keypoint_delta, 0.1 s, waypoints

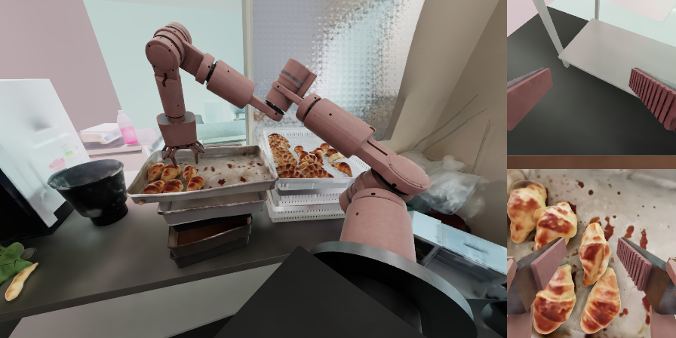R -228 262 518, -19 88 43, 91 0 41, 58. L -731 739 34, -54 68 50, 69 1 72, 81. Base. Head -44 29. Camera 567, 0 49 87, 100 0 0

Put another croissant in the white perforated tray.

R500501500506500506499500498 L500500501500499500501499500 E504499
